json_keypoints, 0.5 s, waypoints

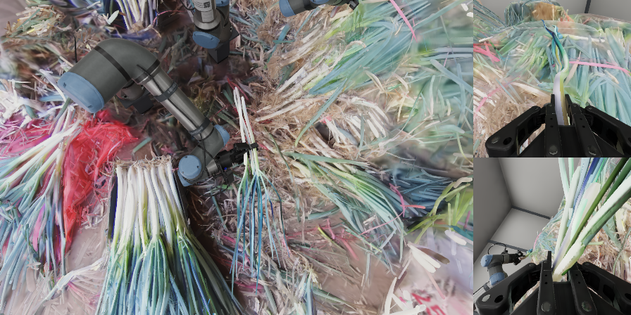R 630 -15 344, 24 97 -1, 30 -9 -95, 22. L 406 631 522, 0 83 -56, 100 1 0, 21. Camera 779 -277 1342, -16 17 -97, 62 79 4
{"right": {"points": [600.4, -131.8, 346.0, 623.5, -13.6, 364.1, 635.8, -17.2, 324.4]}, "left": {"points": [406.6, 531.3, 589.3, 426.4, 631.0, 522.3, 385.6, 630.7, 522.3]}}

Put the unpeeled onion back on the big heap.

{"right": {"points": [590.7, -126.0, 189.0, 614.7, -7.8, 172.3, 619.7, -21.2, 134.2]}, "left": {"points": [406.8, 531.1, 588.9, 426.0, 630.9, 522.0, 386.0, 630.7, 522.1]}}
